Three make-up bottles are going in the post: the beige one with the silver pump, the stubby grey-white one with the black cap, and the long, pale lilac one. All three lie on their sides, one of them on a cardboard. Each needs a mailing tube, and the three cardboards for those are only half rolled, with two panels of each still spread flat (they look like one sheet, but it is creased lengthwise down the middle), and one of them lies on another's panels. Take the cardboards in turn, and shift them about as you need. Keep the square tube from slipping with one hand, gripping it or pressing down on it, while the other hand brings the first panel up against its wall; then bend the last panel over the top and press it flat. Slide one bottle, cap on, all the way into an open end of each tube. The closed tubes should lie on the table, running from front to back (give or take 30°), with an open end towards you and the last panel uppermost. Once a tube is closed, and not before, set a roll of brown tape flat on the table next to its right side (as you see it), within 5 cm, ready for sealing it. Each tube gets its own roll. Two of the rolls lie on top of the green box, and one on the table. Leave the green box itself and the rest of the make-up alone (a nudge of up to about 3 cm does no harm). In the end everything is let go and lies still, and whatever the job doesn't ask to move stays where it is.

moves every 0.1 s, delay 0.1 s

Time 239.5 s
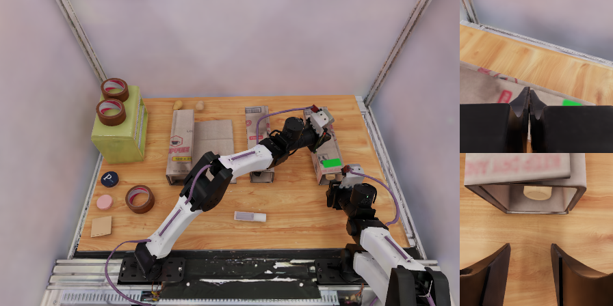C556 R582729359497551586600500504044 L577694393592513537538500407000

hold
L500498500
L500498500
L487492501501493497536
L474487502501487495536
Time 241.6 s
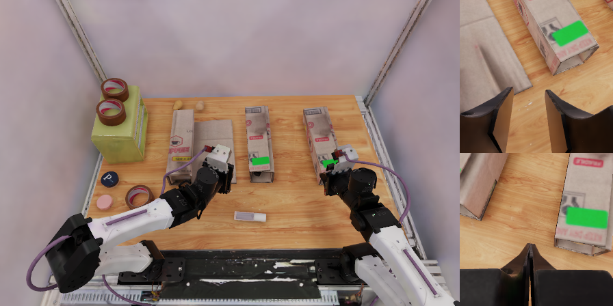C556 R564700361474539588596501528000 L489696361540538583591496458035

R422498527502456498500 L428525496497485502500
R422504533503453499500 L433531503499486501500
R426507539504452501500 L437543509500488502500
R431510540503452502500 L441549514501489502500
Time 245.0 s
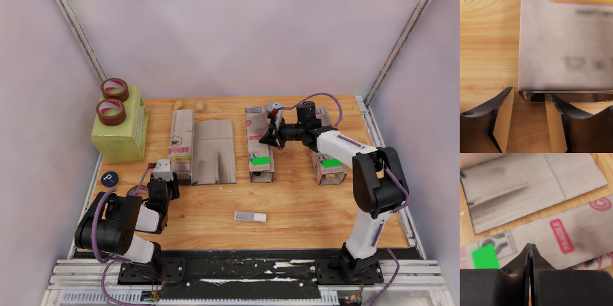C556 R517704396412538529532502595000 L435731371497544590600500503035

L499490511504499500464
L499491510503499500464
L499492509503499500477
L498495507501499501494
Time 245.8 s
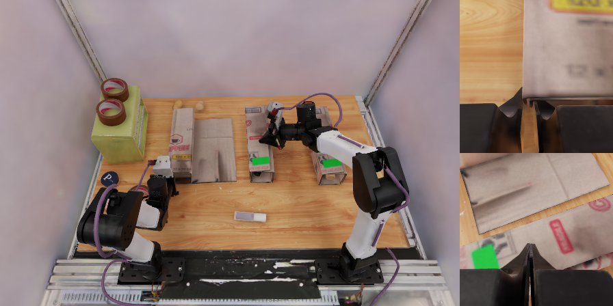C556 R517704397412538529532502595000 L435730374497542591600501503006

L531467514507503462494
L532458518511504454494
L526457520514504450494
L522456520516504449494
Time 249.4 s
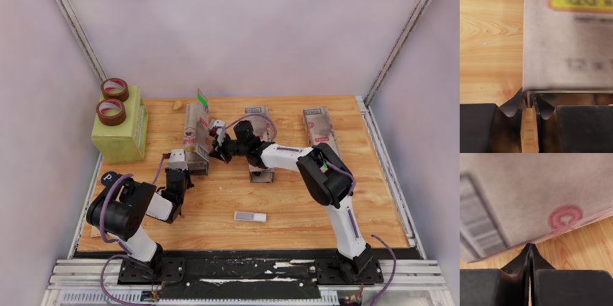C556 R470720392412538529532501595000 L449728380500539592600494502006

R511448522501503505500 L490513497494495507494
R499435530505504508500 L491512495494496505494
R477446526507502509500 L492511494494497504494
R462464519506500508500 L494510494495498503494
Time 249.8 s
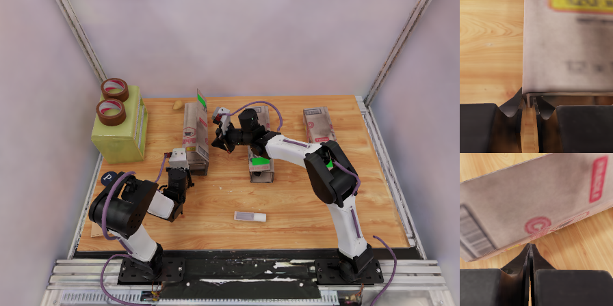C556 R473708400411534532534501594000 L448729381496540592600499505006

R460500509503499505500 L496508495496499502494
R461539499 L499505497
R473560492494499496500 L500503498
R482555495495500496500 L500503498
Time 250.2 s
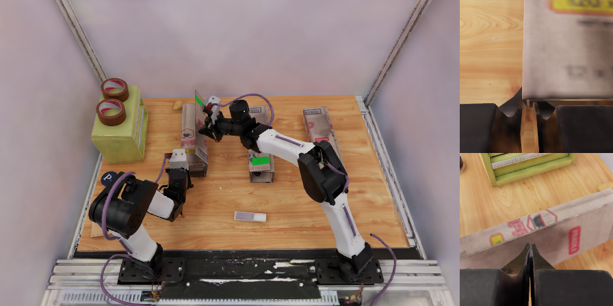C556 R461702403409525532532498595000 L447730380493542590600501507006

R489537498497501498500 L500503498
R491526499499501499500 L500503498
R493520498 L500503497
R495520497 L501503498
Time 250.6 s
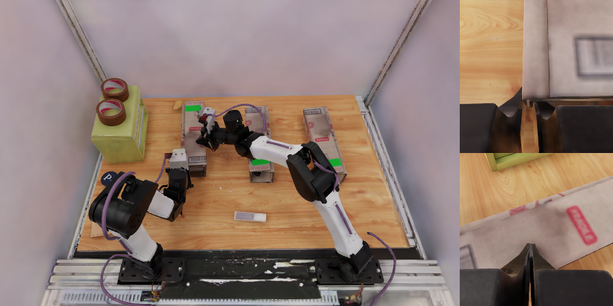C556 R458712403409528531532499595000 L447730380493542590600501507006

R497520497497500498500 L501503497499501500528
R498520497496500497500 L500503498499501500528
R498520496496500497500 L500502498499500500524
R499520496496501497500 L501498501
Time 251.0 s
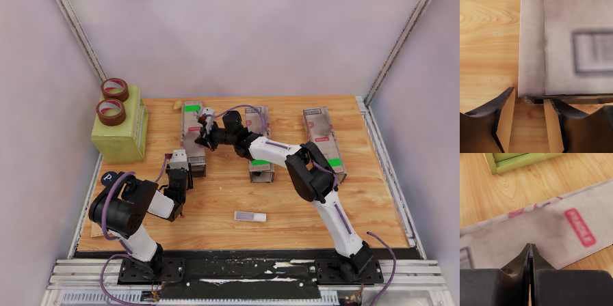C556 R457712403409526531532499595000 L446732380493545589600502507032

R500520496496501496500 L502497501
R501520495496500496500 L501497501
R502519496496500496500 L501497502
R503519496496500496500 L501497501
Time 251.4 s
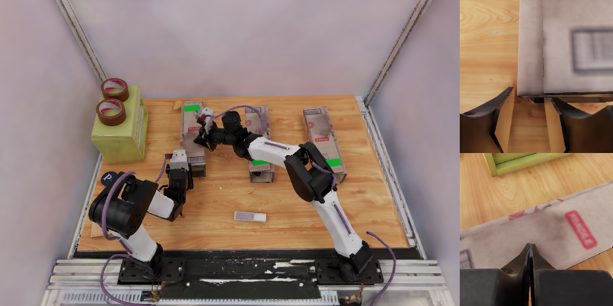C556 R456712403408525531532498595000 L446732379493545589600502507033

R503519496496500496500 L501497501
R503518496496500496500 L501497501
R503518496496500496500 L501497501
R504518496496500496500 L501497501
R504518496496500496500 L501497501
R504518496496500496500 L501497501
R504518496496500496500 L501497501
R503518496496500496500 L501498501
R504518496496500496500 L501498501
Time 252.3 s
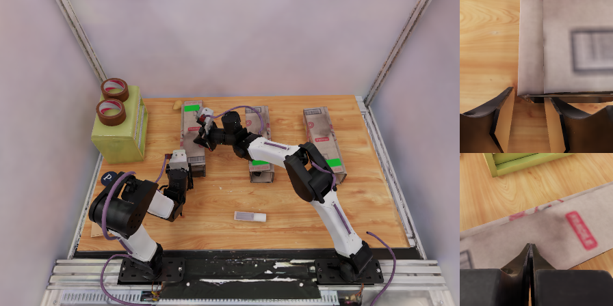C556 R456712403408525531532498595000 L446731379493544589600502507033

R504518496496500496500
R504518496496500496500
R504518496496500496500
R504518496496500496500 L494506482495497502500
R504518496496500496500 L487514464489494504500
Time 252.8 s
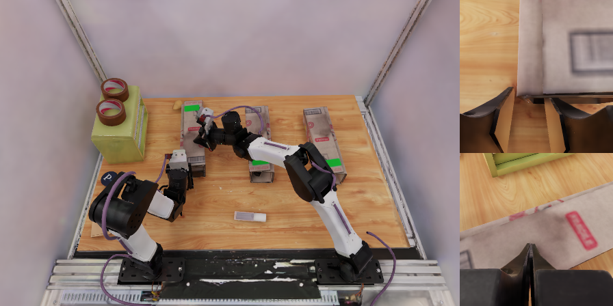C556 R456712403408525531532498595000 L446731379493544590600502507033

R504518496496500496500 L499503452490503504500
R504518496496500496500 L512492449491511504500
R503518496496500496500 L526489454493524503534
R504518496496500496500 L534495458492532504534
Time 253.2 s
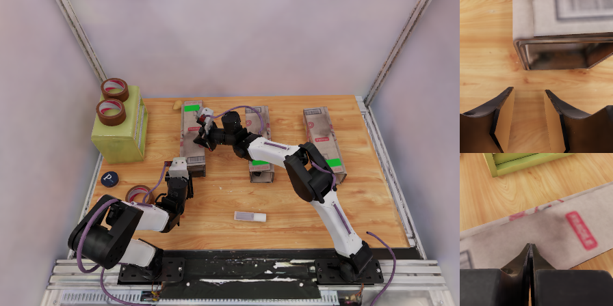C556 R456712403408525531532498595000 L450727368499545589600501501037

R504518496496500496500 L537509459490540506525
R504518496496500496500 L541515458490547509500
R504518496496500496500 L546512459492552508500
R503518496496500496500 L549506460495554506500
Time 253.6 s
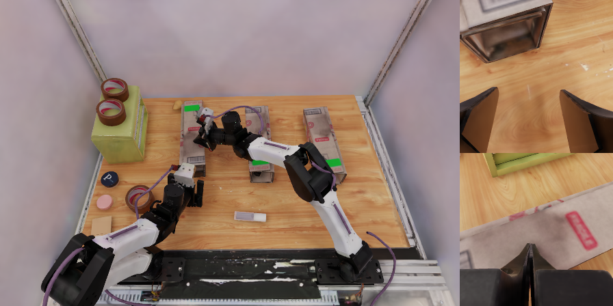C556 R456712403408525531532498595000 L460722360529545585595500468067

R504518496496500496500 L549506460496555506500
R504518496496500496500 L548504461497554505500
R504518496496500496500 L547500463498554504500
R504518496496500496500 L548495465498554502500
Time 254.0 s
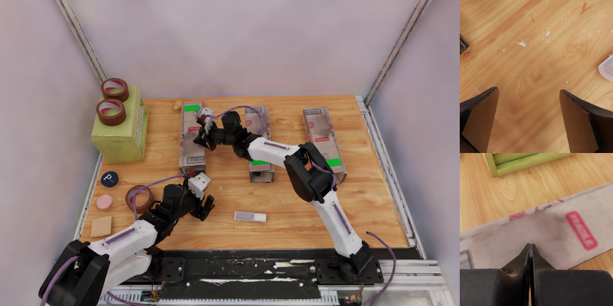C556 R456712403408525531532498595000 L473724350562550560569501428067

R504518496496500496500 L547494465498554501500
R503518496496500496500 L546494464498554501500
R504518496496500496500 L544493467498550500500
R504518496496500496500 L543492470498546499500
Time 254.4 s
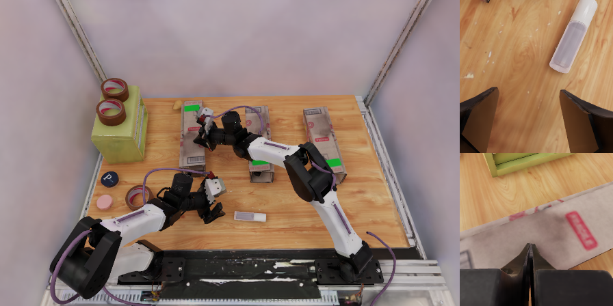C556 R456712403408525531532498595000 L485723344581553526530500405067

R504518496496500496500 L534492479498535498500
R504518496496500496500 L525493485499525498500
R504518496496500496500 L513496488498516499500
R504518496496500496500 L506497489498511499500
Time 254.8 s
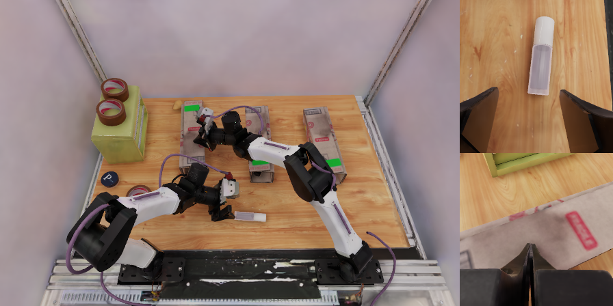C556 R456712403408525531532498595000 L496721341585553501501501400067

R504518496496500496500 L503498491497508499500
R504518496496500496500 L502499492497506499500
R504518496496500496500 L503498493497506499500
R504518496496500496500 L503498493497505499500
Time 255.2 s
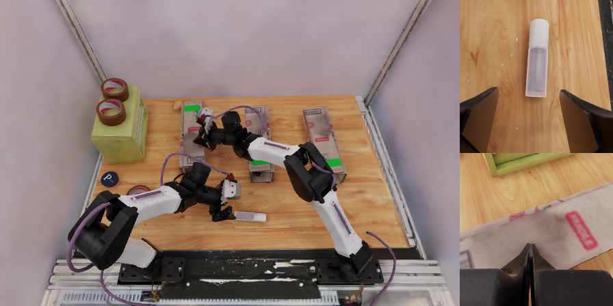C556 R456712403408525531532498595000 L496720340585553498497502400067

R504518496496500496500 L502498494497505499500
R504518496496500496500 L501499495498503499500
R504518496496500496500 L500500497
R504518496496500496500
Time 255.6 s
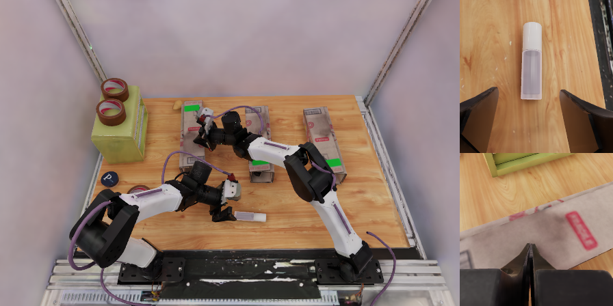C556 R456712403408525531532498595000 L497720339585552493493500400067

R504518496496500496500
R504518496496500496500
R504518496496500496500
R504518496496500496500
R504518496496500496500 L501503509504499498500
R504518496496500496500 L502507518507498496500
R504518496496500496500 L506521514506499496500
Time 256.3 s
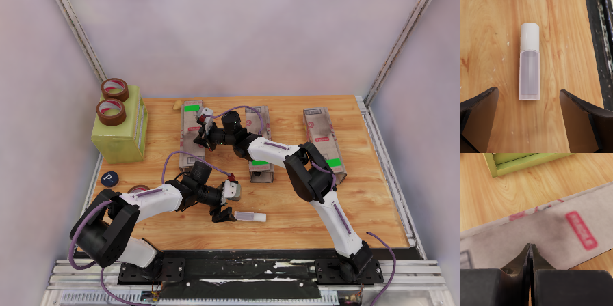C556 R456712403408525531532498595000 L497720339585552493492500400067

R504518496496500496500 L508533507504499498500
R504518496496500496500 L506539494500501500500
R504518496496500496500 L504537488498502502500
R504518496496500496500 L503521493
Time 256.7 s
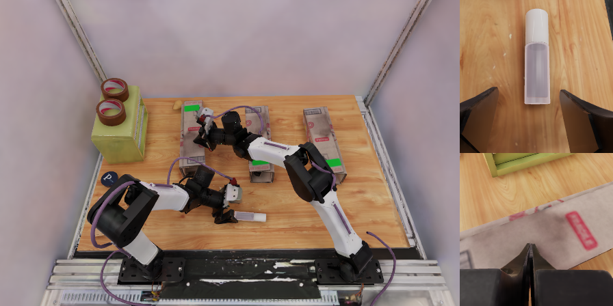C556 R456712403408525531532498595000 L498731340585552492491499400067

R504518496496500496500 L502509498
R504518496496500496500 L499504500501498500460
R504518496496500496500 L497504499500498500460
R504518496496500496500 L497505498499498501460
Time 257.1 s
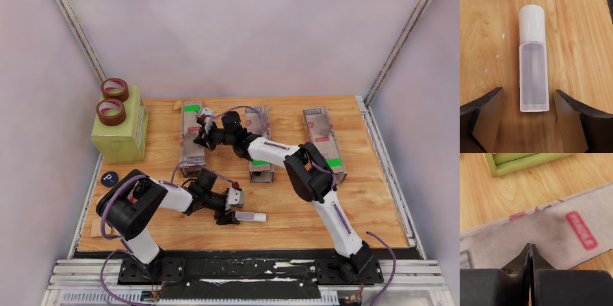C556 R456712403408525531532498595000 L500733339585551490489500401042

R504518496496500496500 L496505497499498501470
R504518496496500496500 L496505497498498502472
R504518496496500496500 L496505497498498502472
R504518496496500496500 L496505497498498502472
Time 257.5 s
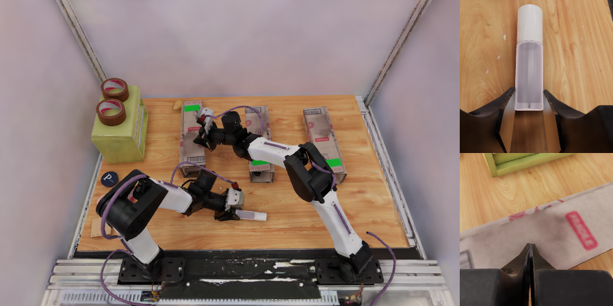C556 R456712403408525531532498595000 L500733340586550491489501401028

R504518496496500496500 L494494500496494504490
R504518496496500496500 L493483503494491507490
R504518496496500496500 L489471513497480505490
R504518496496500496500 L488459526502472500490
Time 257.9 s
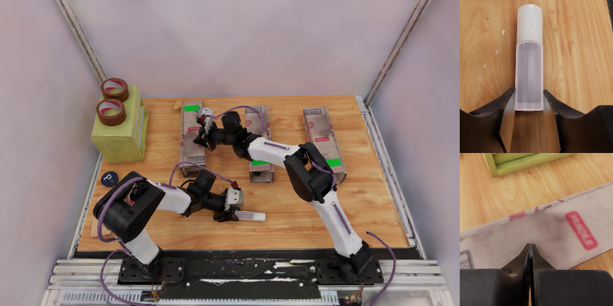C556 R456712403408525531532498595000 L498733339584553493495496400028

R504518496496500496500 L478466530505461498490
R504518496496500496500 L466480528504453498490
R504518496496500496500 L457495524502448499490
R504518496496500496500 L454497528502445500490
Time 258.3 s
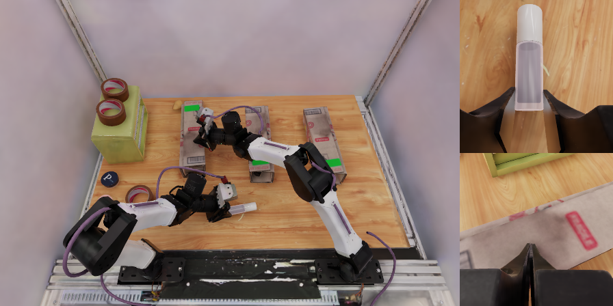C556 R456712403408525531532498595000 L491727341581556517522497403028

R504518496496500496500 L456490533506443498490
R504518496496500496500 L457485535509442497490
R504518496496500496500 L456485532510442497490
R504518496496500496500 L454485530510442496490
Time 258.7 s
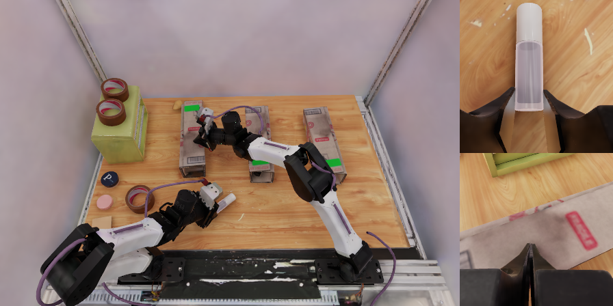C556 R456712403408525531532498595000 L476731342557561555570498429028

R504518496496500496500 L453486528509443497490
R504518496496500496500 L452486526509443497490
R504518496496500496500 L457485524509448497490
R504518496496500496500 L462484523510453498490
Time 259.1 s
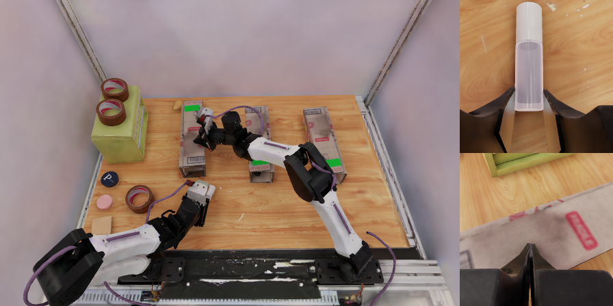C556 R456712403408525531532498595000 L465732345524559577595501469028

R504518496496500496500 L475482523509464499490
R504518496496500496500 L485479522509473498490
R504518496496500496500 L494479518509483498490
R504518496496500496500 L498478516509489497490
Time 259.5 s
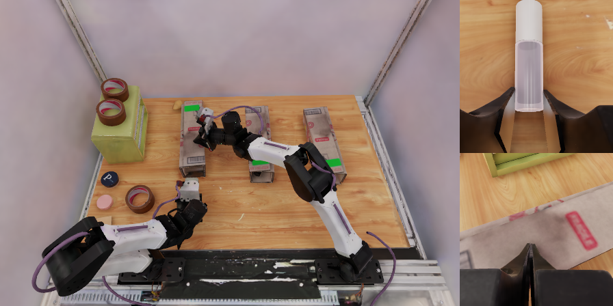C556 R456712403408525531532498595000 L457733348499559581600504499028

R504518496496500496500 L501478515508492498490
R504518496496500496500 L502479515508494498490
R504518496496500496500 L503479515508495498490
R504518496496500496500 L503479515508495498490
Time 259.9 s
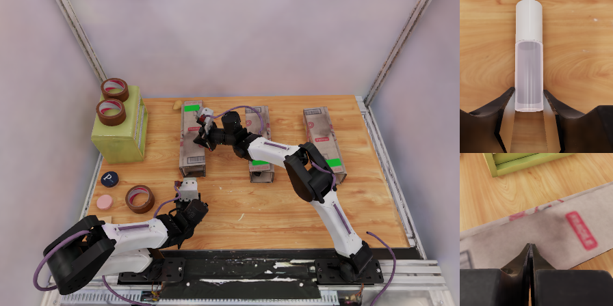C556 R456712403408525531532498595000 L457733348496558581600504503028

R504518496496500496500 L503480514508496498490
R504518496496500496500 L502485510506497498490
R504518496496500496500 L500491505504498499490
R504518496496500496500 L501495503
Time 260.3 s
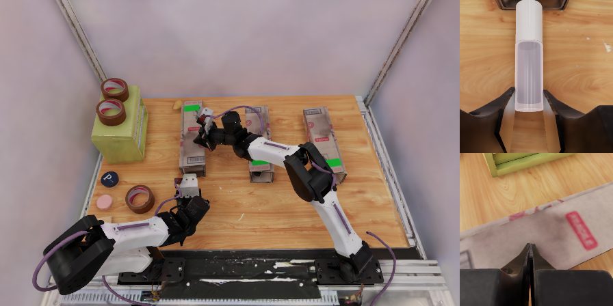C556 R456712403408525531532498595000 L457729351494554584600503506028

R504518496496500496500 L502496502
R504518496496500496500 L502498501
R504518496496500496500 L502499501
R504518496496500496500 L502499500
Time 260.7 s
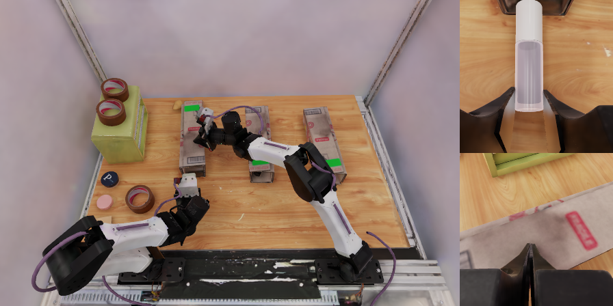C556 R456712403408525531532498595000 L457728351493553585600502507028

R504518496496500496500
R504518496496500496500
R504518496496500496500
R504518496496500496500
R504518496496500496500
R504518496496500496500 L509493516503503498490
R504518496496500496500 L518486532506506496490
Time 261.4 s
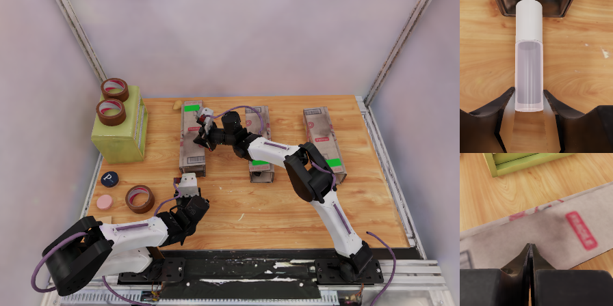C556 R456712403408525531532498595000 L457728351493552585600501507028

R504518496496500496500 L517486544508506496490
R504518496496500496500 L513489549509505497490
R504518496496500496500 L508493546510505499490
R504518496496500496500 L507494545511505499490
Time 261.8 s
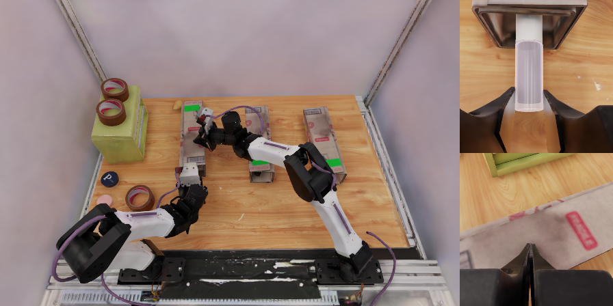C556 R456712403408525531532498595000 L458726363493547588600500509028

R504518496496500496500 L505494542512505499490
R504518496496500496500 L504494541512504499490
R504518496496500496500 L505492536513504499490
R504518496496500496500 L507491531513505499490
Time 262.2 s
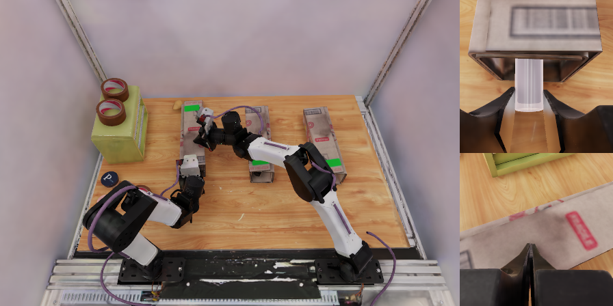C556 R456712403408525531532498595000 L456728374490541591599502510028

R504518496496500496500 L507491526513505498490
R504518496496500496500 L506493523512505498490
R504518496496500496500 L504497520510504498490
R504518496496500496500 L504500517508504499490
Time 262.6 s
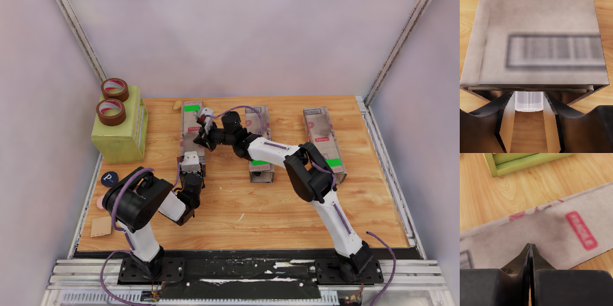C556 R456712403408525531532498595000 L456729381490533594599502510028

R504518496496500496500 L504502512505504499490
R504518496496500496500 L504504509503504500490
R504518496496500496500 L504502505502504499490
R504518496496500496500 L504502503501505500490
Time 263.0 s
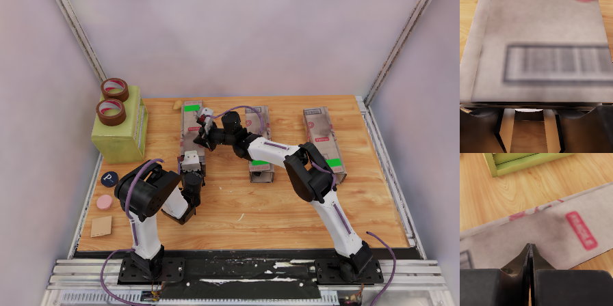C556 R456712403408525531532498595000 L456730384489530595599502511028

R504518496496500496500 L504503501500505500490
R504518496496500496500 L504503500500505500490
R504518496496500496500 L504503500500504500514
R504518496496500496500 L504503500500504500511
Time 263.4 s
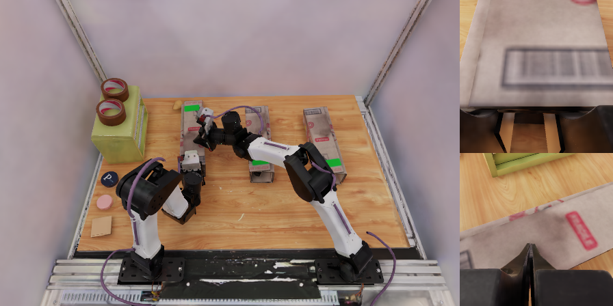C556 R456712403408525531532498595000 L456730385489528595599502511028

R504518496496500496500 L503503499499504500511
R504518496496500496500 L502503499499503500500
R504518496496500496500 L500503498
R504518495495500496500 L499503498
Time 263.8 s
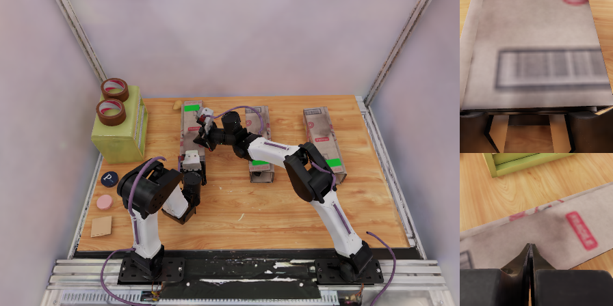C556 R456712403408525531532498595000 L457730385493528596600501507039

R499502496498500503500 L499503497
R494487496500500510500 L498503497
R495479494500499513500 L495512486491498502500
R495471492502498514500 L492520476484497503500
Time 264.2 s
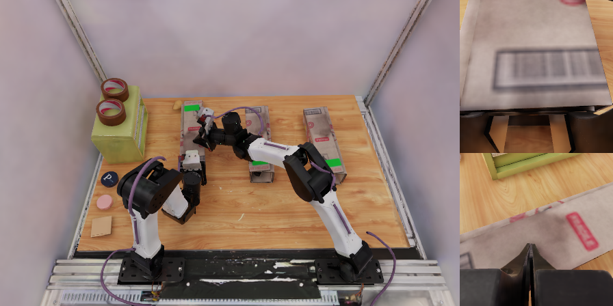C556 R455712403408522532532500595000 L457730385494528596600501506039

R502463493503498512500 L490519467480496503500
R509455494504497510500 L489513463480495502500
R515447497505498508500 L492505458482495502500
R520439500506499508500 L496499455485496502500
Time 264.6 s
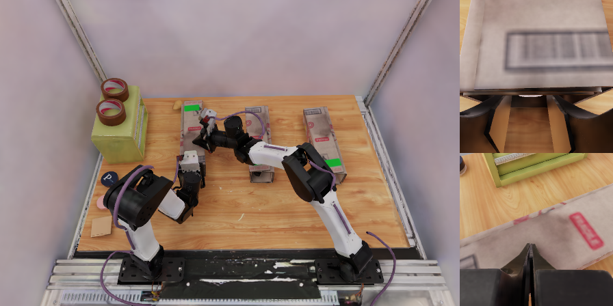C556 R455712402407517532533503594000 L456730381492537593600502508039

R517439503507499508500 L500494459489498501500
R512439504508499508500 L502493465493500501500
R510440507509499509500 L496502475493499502500
R508442506509499509500 L492510481493498504500
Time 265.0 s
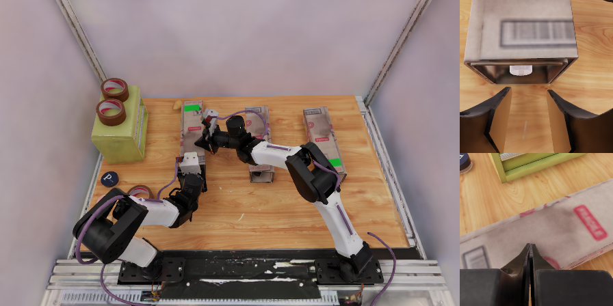C556 R458711400407519531533506594000 L459723373496541591600498505039

R507441506510499509500 L489514486493496505500
R507440506510499509500 L491513488494497504500
R506443506510499509500 L491510490495496503500
R504451504509499508500 L492508492496497503500
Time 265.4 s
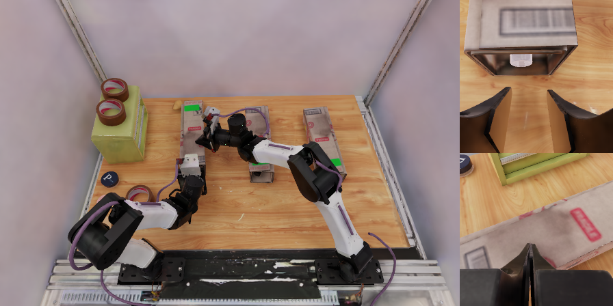C556 R458709400407519531532506594000 L459724370497544590600499504039

R501466501507499506500 L493507493497497503500
R498484499504499503500 L496504495498498502500
R498499499 L498501497
R498507499
